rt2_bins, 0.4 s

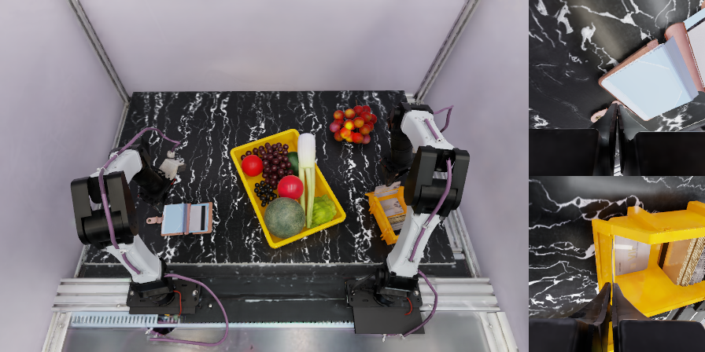R 318 -365 82, -23 -27 -93, -92 -24 30, 0. L 255 351 35, 2 -19 -98, -52 -84 15, 0. Camera -172 14 963, 50 1 -86, 0 -100 -1

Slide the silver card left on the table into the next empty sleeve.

0 132 129 120 126 139 128 255 128 128 128 128 128 128 255
